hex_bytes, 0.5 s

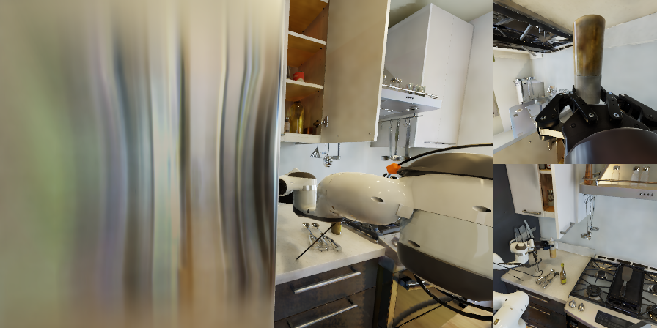R 288 179 897, 46 11 88, -89 2 46, 55. Camera 444, 0 9 100, 100 -2 0

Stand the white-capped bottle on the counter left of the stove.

ACD8C29118228007FFD1E
